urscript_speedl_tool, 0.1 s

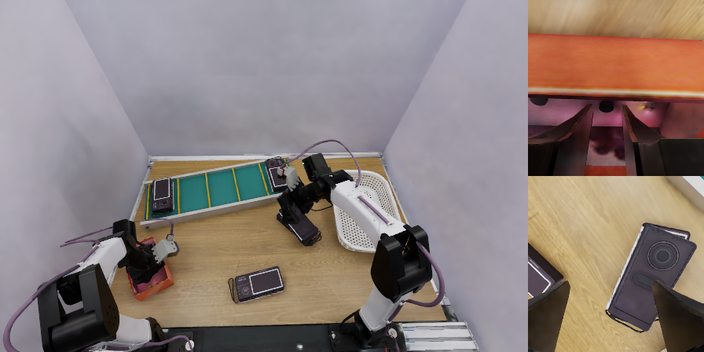R 85 736 427, -60 78 18, 53 23 81, 86. L -406 870 257, 15 99 8, 57 -2 -82, 29. Camera 887, 0 78 62, 100 1 0

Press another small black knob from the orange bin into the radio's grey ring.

speedl(in_tool([-0.009, 0.095, 0.070, -0.58, -0.56, 0.74]), a=5) # right
rq_move(0) # right
speedl(in_tool([0.000, 0.000, 0.000, 0.00, 0.00, 0.00]), a=5) # left
rq_move(172) # left
